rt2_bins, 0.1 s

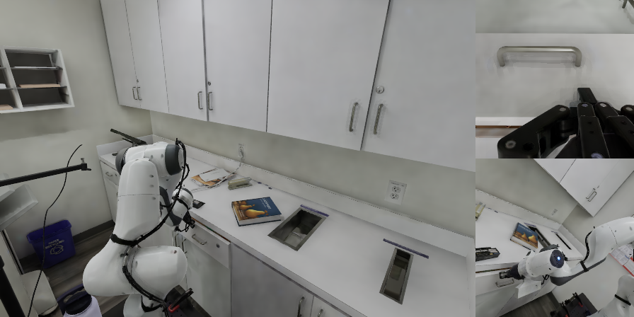R 484 402 -63, 47 -2 -88, 3 100 -1, 2. Camera -184 -505 755, 72 61 -35, 65 -76 0

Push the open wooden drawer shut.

0 129 128 128 128 128 129 249
